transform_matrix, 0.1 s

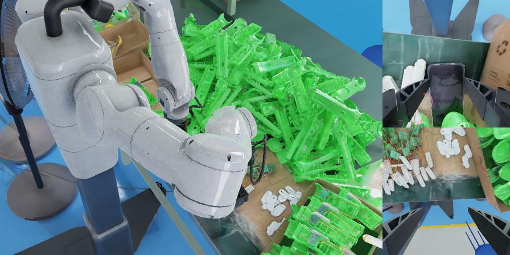R 234 -290 178, 0 1 -100, -7 -100 -1, 89. L 283 45 16, 0 4 -100, -8 100 4, 74. Camera -205 -829 1141, 37 59 -71, 85 -53 0
right matrix: 0.998 -0.066 0.005 0.234 -0.066 -0.998 0.005 -0.290 0.004 -0.005 -1.000 0.178; gripper: 0.089
left matrix: -0.997 -0.083 -0.003 0.283 -0.083 0.996 0.044 0.045 0.000 0.044 -0.999 0.016; gripper: 0.074

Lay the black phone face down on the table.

right matrix: 0.998 -0.066 0.005 0.234 -0.066 -0.998 0.006 -0.290 0.004 -0.006 -1.000 0.178; gripper: 0.090
left matrix: -0.997 -0.083 -0.004 0.278 -0.083 0.996 0.045 0.044 0.001 0.045 -0.999 0.016; gripper: 0.034
